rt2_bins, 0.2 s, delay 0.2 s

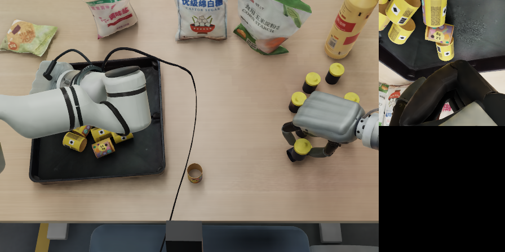R 292 -205 94, -33 27 -90, 52 85 6, 29, tips -19 95 120, -35 120 144, -32 75 86, -48 77 74, -62 75 62. L 434 236 97, 49 -32 -81, 37 92 -13, 45, tips 4 89 126, 20 129 145, 21 76 82, 37 80 72, 54 79 61. Camera 6 -17 867, 39 3 -92, 2 -100 -3

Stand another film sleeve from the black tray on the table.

0 124 150 130 129 130 133 201 128 128 128 128 128 128 128 128 128 128 128 128 128 128 128 128 128 128 128 128 128 136 128 128 128 128 128 128 128 128 128 128 128 128 128 128 128
